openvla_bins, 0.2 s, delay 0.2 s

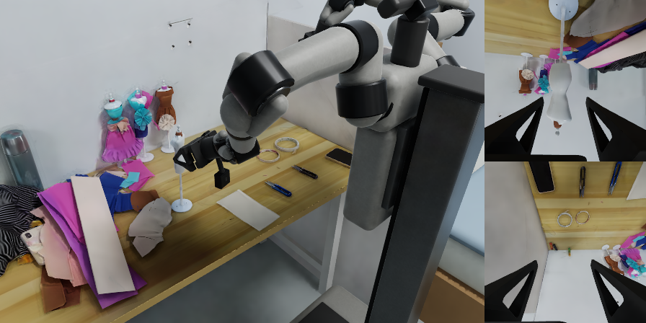R 226 -316 1266, -18 68 71, -78 34 -53, 89. L -152 -21 1087, -73 13 67, -56 45 -70, 72. Camera 772, 0 -84 -54

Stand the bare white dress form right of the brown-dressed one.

128 128 128 128 128 128 253 118 126 135 129 126 130 205
